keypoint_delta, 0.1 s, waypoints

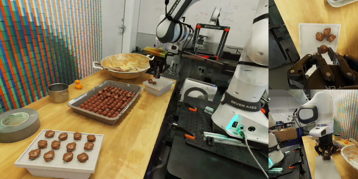R 176 312 868, 0 100 0, -78 0 62, 22. Camera 417, 5 44 90, 99 -11 0

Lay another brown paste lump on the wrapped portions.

R483444493496499502503499497
